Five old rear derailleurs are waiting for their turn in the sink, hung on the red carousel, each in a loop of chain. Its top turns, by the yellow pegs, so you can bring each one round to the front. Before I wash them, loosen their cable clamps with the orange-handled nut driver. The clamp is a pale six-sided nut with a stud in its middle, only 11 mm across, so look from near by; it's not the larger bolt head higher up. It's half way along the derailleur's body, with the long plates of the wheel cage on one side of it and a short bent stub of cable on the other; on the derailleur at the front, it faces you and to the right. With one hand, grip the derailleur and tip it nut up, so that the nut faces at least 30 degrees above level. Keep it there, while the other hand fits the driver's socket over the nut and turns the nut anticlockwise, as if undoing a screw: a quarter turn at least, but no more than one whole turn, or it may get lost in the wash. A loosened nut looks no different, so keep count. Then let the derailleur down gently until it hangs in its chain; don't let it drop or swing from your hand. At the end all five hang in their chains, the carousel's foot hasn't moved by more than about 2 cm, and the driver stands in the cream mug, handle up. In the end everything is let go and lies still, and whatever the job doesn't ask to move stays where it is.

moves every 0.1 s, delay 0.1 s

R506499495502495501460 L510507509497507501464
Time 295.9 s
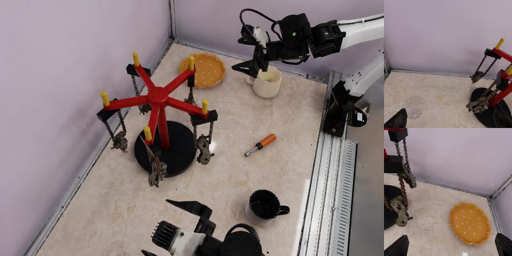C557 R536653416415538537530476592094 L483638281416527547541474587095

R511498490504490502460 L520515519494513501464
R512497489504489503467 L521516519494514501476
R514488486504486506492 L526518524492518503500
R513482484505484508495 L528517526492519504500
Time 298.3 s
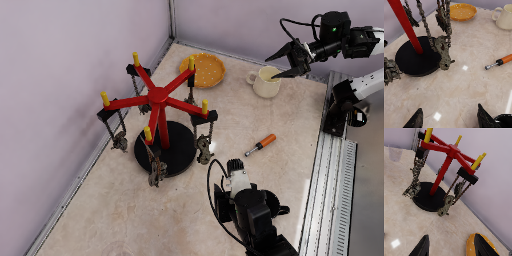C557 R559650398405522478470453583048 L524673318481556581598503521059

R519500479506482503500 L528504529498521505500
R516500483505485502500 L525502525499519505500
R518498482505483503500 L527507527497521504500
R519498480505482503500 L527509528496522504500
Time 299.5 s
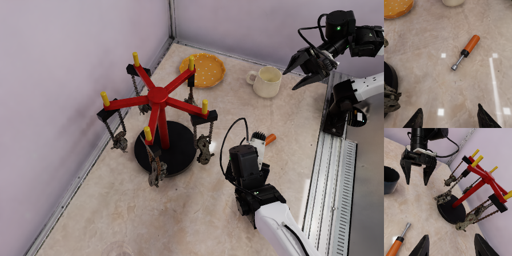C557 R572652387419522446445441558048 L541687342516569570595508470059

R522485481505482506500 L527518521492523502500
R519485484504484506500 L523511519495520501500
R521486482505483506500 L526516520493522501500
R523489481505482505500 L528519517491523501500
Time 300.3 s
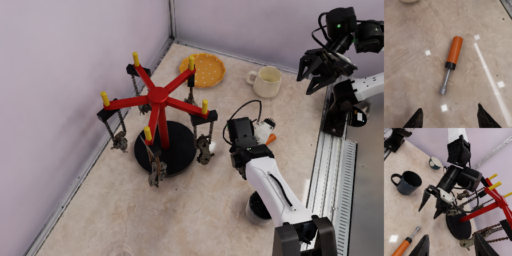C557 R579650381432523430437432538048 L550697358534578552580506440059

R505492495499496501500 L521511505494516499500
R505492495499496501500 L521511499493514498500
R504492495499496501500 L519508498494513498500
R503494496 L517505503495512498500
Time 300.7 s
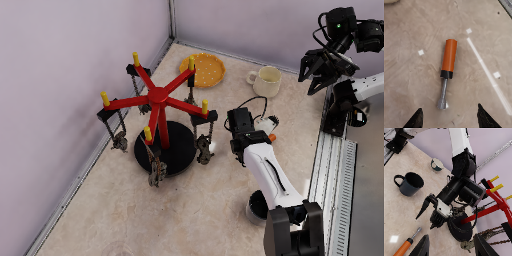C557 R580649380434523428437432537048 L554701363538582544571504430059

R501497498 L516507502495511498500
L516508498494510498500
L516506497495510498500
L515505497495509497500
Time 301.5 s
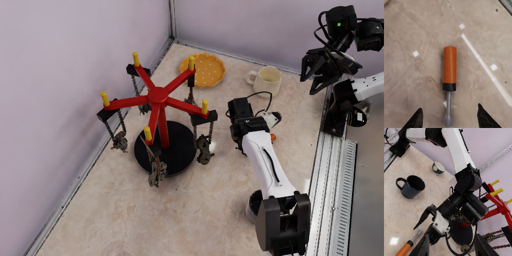C557 R581648379436522427436432536048 L557704368541584535563502422059

L511499493498504497500
L511498495499504497500
L510498495499504497500
L509499495499503497500
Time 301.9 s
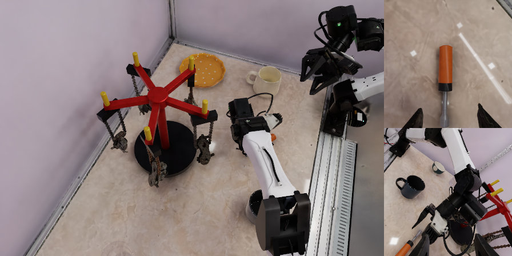C557 R581648379436522427436432536048 L558705367542584533562500421059

L507499497499502498500
L503499498
hold
hold
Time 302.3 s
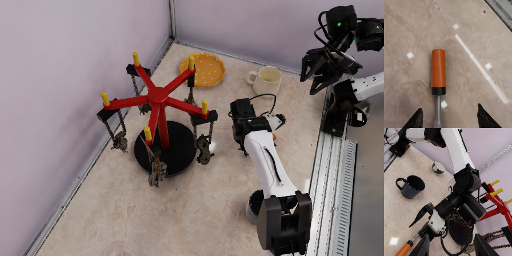C557 R581648379436522427436432536048 L560705366545584531560498420059

hold
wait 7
L500512510
L500521517500499500500
L501526519
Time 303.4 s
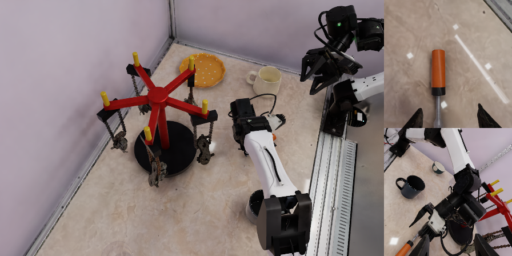C557 R581648379436522427436432536048 L560705367545583532559499420059

L503532514
L504529508497498499500
L505520509
L505514509
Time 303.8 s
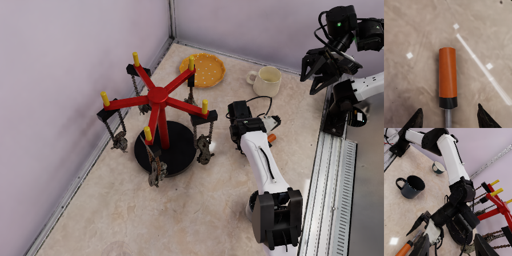C557 R581648379436522427436432536048 L560714371545584531559497420059

L504512510
L504512508
L504512507
L504512506
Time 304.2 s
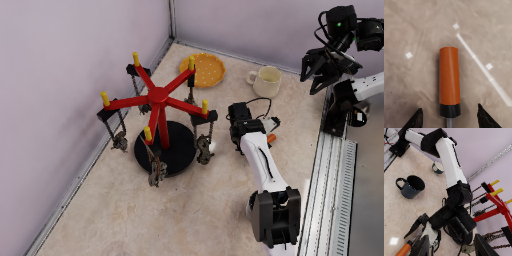C557 R581648379436522427436432536048 L560716372545584531560497420059

L504515505
L504518503
L504517502
L504516501
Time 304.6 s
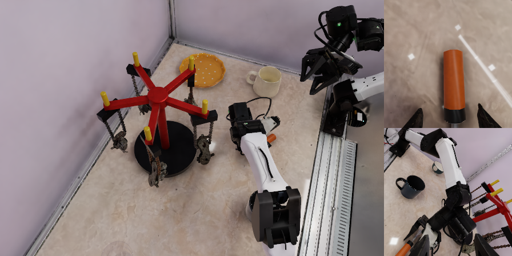C557 R581648379436522427436432536048 L560717373545583533560499420059

L504514500
L504513499
L503511499
L501507500
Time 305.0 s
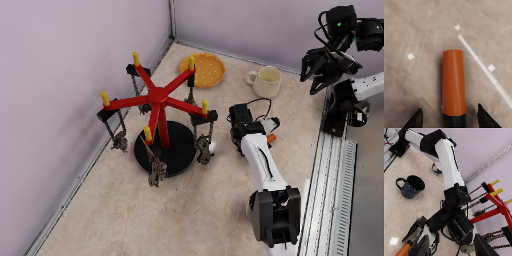C557 R581648379436522427436432536048 L561719374545583533560498420059

L499502501
L499502500
L499501500
L499502500
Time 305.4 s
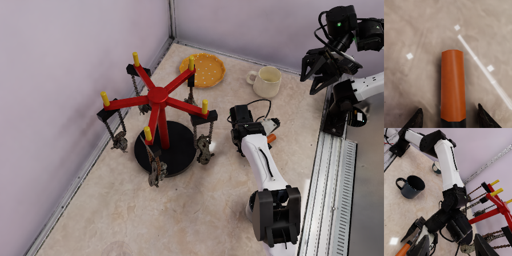C557 R581648379436522427436432536048 L562720374546583532561497421059

L499502499
L499501499
L499502499
L499501499
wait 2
L499501499500500501460
L499501499500500501460
L500501499500500501460
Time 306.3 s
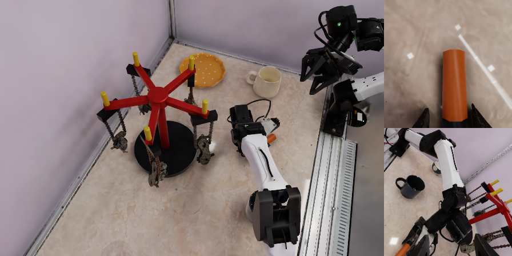C557 R581648379436522427436432536048 L561721374545583533561498421034

L500501498499500500477
L500501498499500500478
L500501498499500500478
L502487491
L504474485
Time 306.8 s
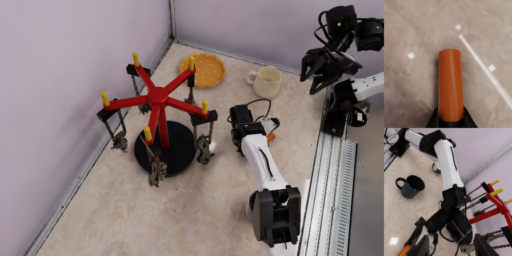C557 R581648379436522427436432536048 L561721374545583533561499421024

L505465482
L504452481
L504440483503499499490
L502434485506499499490
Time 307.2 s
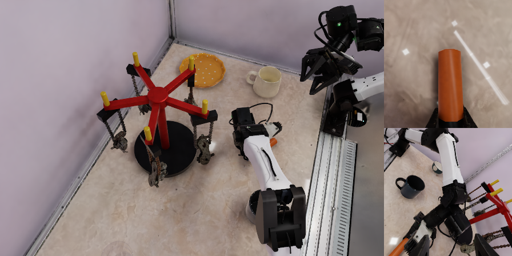C557 R581648379436522427436432536048 L562720367544585527561494421024

L498427485509498498490
L494427483511497497490
L491434482511496496490
R494505490 L486438482513495495490
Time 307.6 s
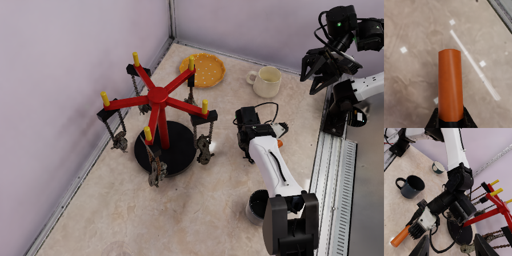C557 R581648379436522427436432536048 L563708359544586526562492422024

R488510481 L480441483515493494490
R482516472 L476442481515493493490
R477524472499503497500 L477440481516493492490
R473528475499505495500 L479438483518493491490
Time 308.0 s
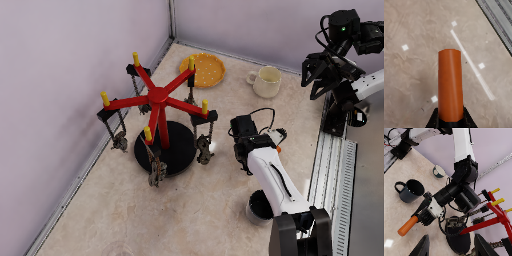C557 R579648373438521424437429532048 L557701348543585531567493426024

R472525476498506496500 L481441480518494491490
R478517485498506498500 L487449489516496492490
R480517484498506499500 L487449489516496493490
R480516482498505499500 L486450487515496493490
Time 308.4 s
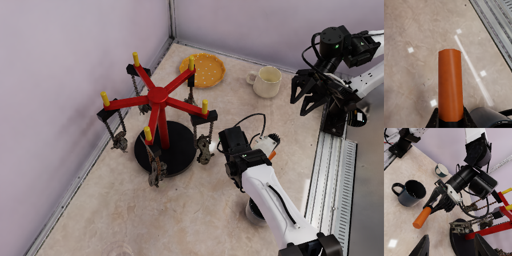C557 R572654365438523425435431532048 L550692339544580540573494432024

R480519474498503499500 L483450478514495492490
R485516481498503499500 L486452486514496493490
R484518483498504499500 L486451484515497493490
R485517483498504499500 L488453480514497493490
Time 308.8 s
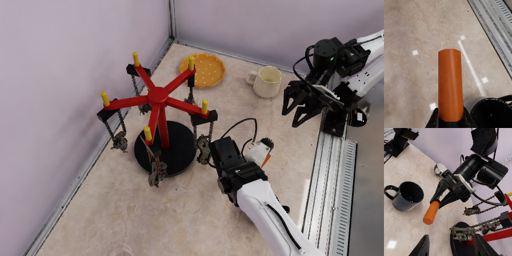C557 R567659358437524426435431533048 L544685332544576547577495437024

R485513478498502500500 L487454475513497492490
R488514482 L489456481513498494490
R487512483498502499500 L495462490512500496490
R487505484497502501500 L504471497510503497490
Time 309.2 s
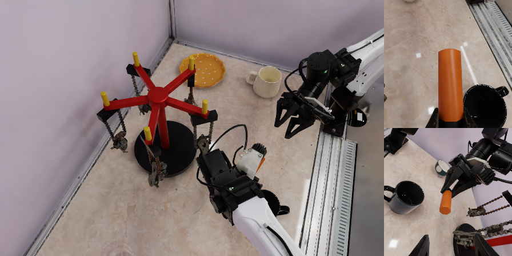C557 R562664352437526427434432533048 L538679325543572554582495443024

R486504482497502501500 L507478500508504497490
R489502485497502501500 L506478501508504498490
R490495487497502502500 L505478502509504498490
R491490489496501503500 L505478502509504498490
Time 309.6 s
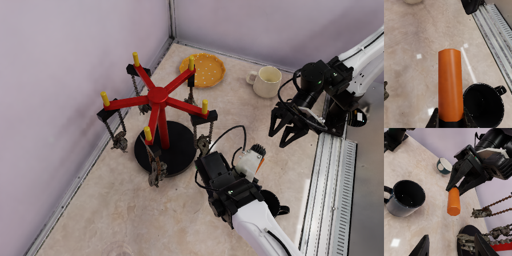C557 R559668348437527427433433532048 L538678325544571555582494443024

R491490489496501503500 L504479502508504498490
R493493489496501502500 L503481502507503499490
R494494489497501501500 L502486502505502500490
R494493489497501501500 L499491503503500501490
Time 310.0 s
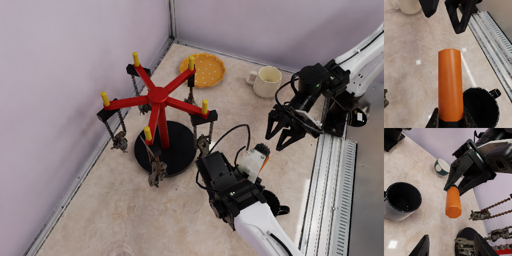C557 R557668345437526427434432533048 L541674324547567557579495439024

R493492490497501502500 L498495503
R496493492497501501500 L497498502
R498494494497500501500 L497500501
R500493495497500501500 L498500501
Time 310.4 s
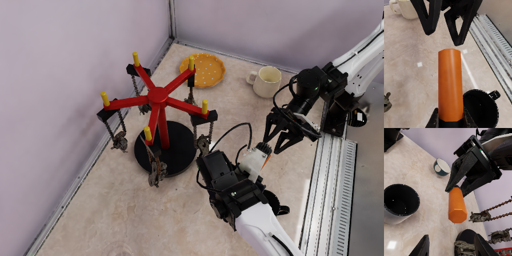C557 R555669343436526427435432533048 L541672325548566558579497439024

R500492496496500501500 L498501501
R500493496497500501500 L498501501
R500493496497500501500 L498501501
R500495497 L498501501
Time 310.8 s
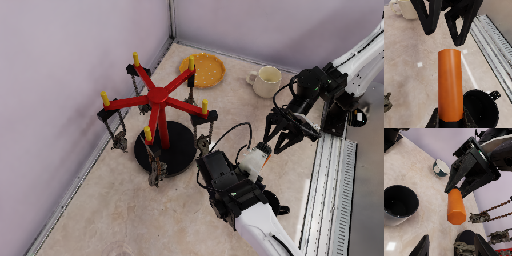C557 R555668343436525427435432534048 L541672325548566558579497439024

R500496498 L498501501
R500498499 L498501501
L498501501
hold
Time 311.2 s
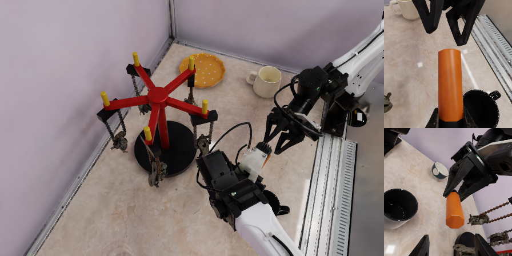C557 R555667342436523427436432535048 L541672325547566558579497439024

hold
hold
hold
hold
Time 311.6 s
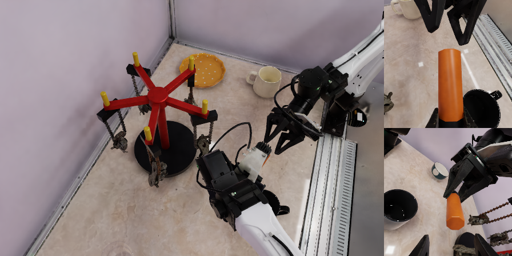C557 R555667342436523427436432535048 L540672325547566558579498439024

hold
R491503493
R482505485
R477507479
R479506480
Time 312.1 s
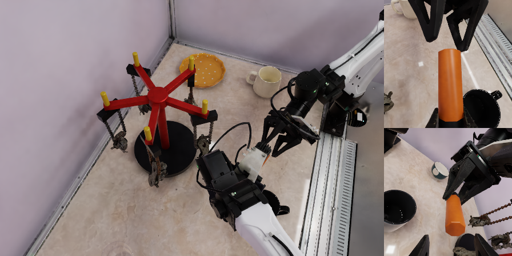C557 R552668340436524427435432534048 L540672325546566558579498439024

R484502483
R490497490
R491497492
R493498493
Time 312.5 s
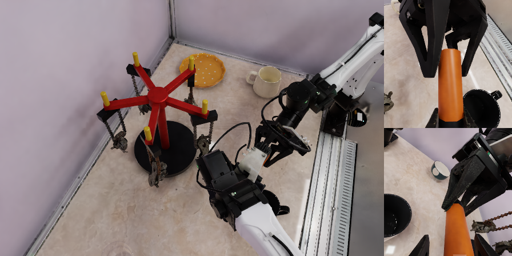C557 R547671334437524427435432534048 L540672325546566558579498439024

R492500492
R493501492
R494500493
R494499493
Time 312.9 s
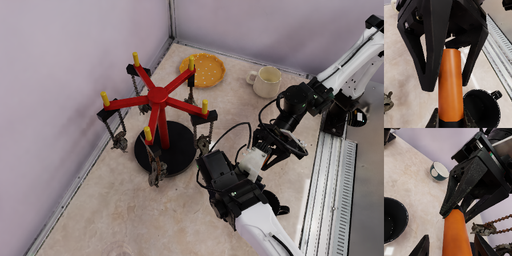C557 R545671332436524427435432534048 L540672325546566558579498439024

R494499493
R495499495
R497499497
hold
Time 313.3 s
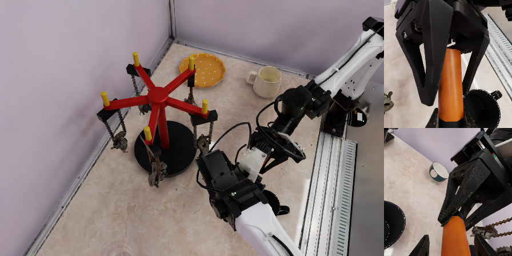C557 R543672330436524427435432534048 L540672325546566558579498439024

hold
hold
hold
R499499500499500500460
R500499500499500500460
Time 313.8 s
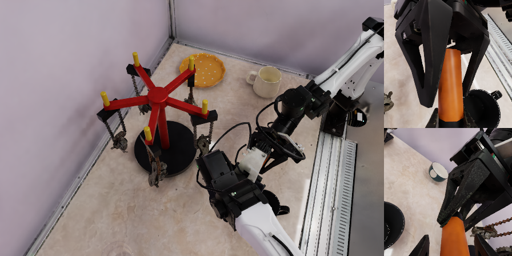C557 R543671330436523427435432535041 L540672325546566558579498439024

R500500500500500500467
R500501500500500499477
R500501500500500499477
R500501500500500499477
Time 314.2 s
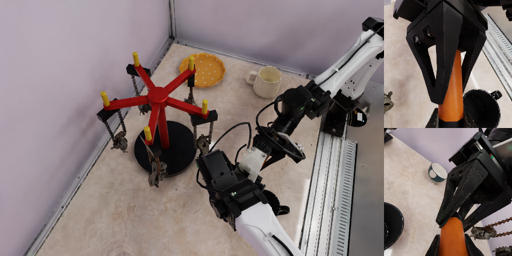C557 R543671330436523427436432535024 L540672325547567558579498439024

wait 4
L500500500500500499531
L500500500500500500531
L500500500500500500529
hold
R500497501
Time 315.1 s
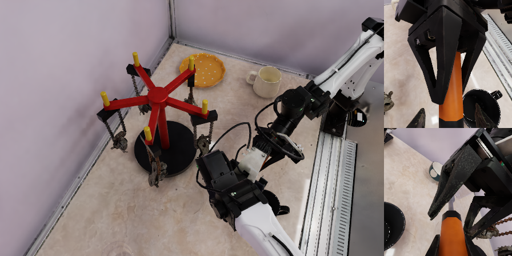C557 R543672330436524427434433535024 L540672325546566559580498439054

R500497500
R500497500
R500497500 L493491491
R500498501 L486481482
R501498500 L485479478
R510494512 L489480476500501499500
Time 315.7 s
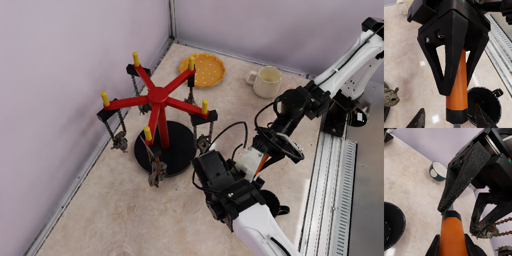C557 R543672330436524427434433535024 L536669324544566560581499442054

R519490523 L496484476499502498500
R527487534 L497484477500501497500
R525491529 L500487482
R524497530499501497490 L499492488502496498500
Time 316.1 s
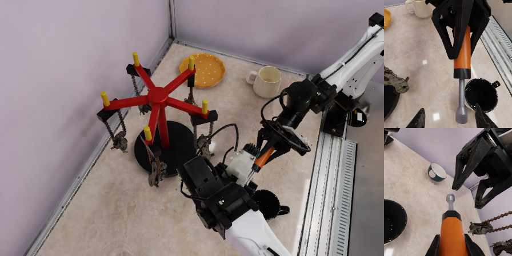C557 R547667335435522427436432537024 L531665319543566562583499444054

R524506530497502493490 L500495493504492498500
R522515531494506486490 L498501500506485498500
R517513530490509483490 L495506506508480497500
R511511524486511481490 L490509513509476497500
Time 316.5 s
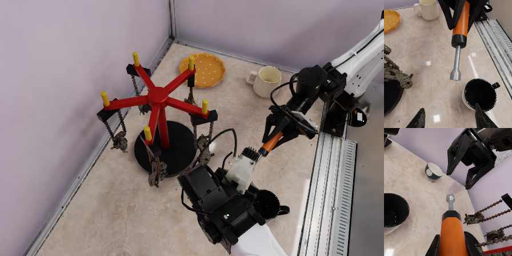C557 R552664343432520429437435542024 L530663317538563567587500451054

R507515523485513479490 L486510519509474499500
R506518524485515477490 L484509522509473500500
R504517526484516477490 L484508523510472500500
R504515527484517477490 L482507522511471500500
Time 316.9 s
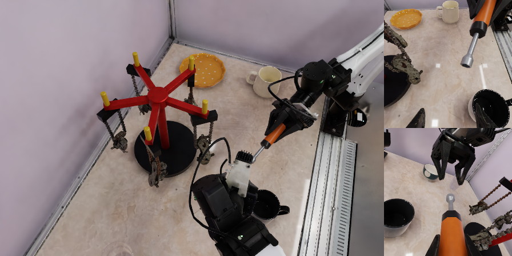C557 R554663348429521433433452556024 L528667319523558578596500471054

R504516527484517477490 L481506521511470500500
R504517526484517477490 L480503520512469501500
R505518526484517477490 L480502519512469501500
R504519527484518476490 L479502518513468501500
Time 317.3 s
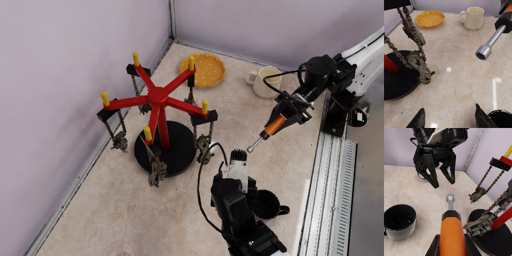C557 R554662354423524440436473572024 L526671324504552585600500495054

R504520527484518476490 L478501516513468501500
R504520527484518476490 L477502516513468501500
R504519527484518477490 L476505515512468501500
R505518526484517477490 L476517516510471501500
